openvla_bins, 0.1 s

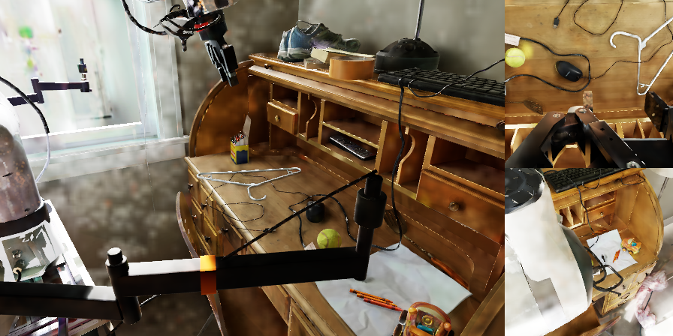R -58 -227 874, 28 80 53, -41 -40 82, 56. Camera 751, 0 -91 -41

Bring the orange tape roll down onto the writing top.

140 126 128 130 131 124 162
